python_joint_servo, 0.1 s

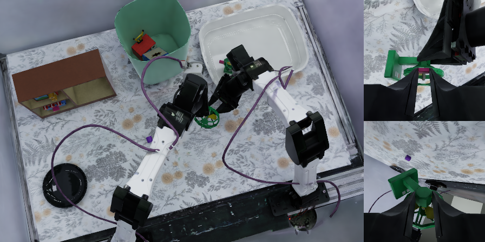R joints 13 117 95 -62 -35 62, 357 -98 133, -4 57 -82, -74 -57 -36, 28. L joints -43 118 117 -51 4 -27, 361 -66 200, 40 -47 -79, -36 -87 33, 17. Camera 57 88 1387, 22 -6 -97, -27 -96 0
right.servo_j([0.225, 2.034, 1.650, -1.080, -0.618, 1.080])
right.gripper.move(0.028)
left.servo_j([-0.745, 2.067, 2.035, -0.884, 0.076, -0.479])
left.gripper.move(0.017)

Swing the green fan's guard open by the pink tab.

right.servo_j([0.223, 2.032, 1.651, -1.081, -0.620, 1.077])
right.gripper.move(0.000)
left.servo_j([-0.766, 1.932, 1.838, -0.756, 0.029, -0.496])
left.gripper.move(0.010)
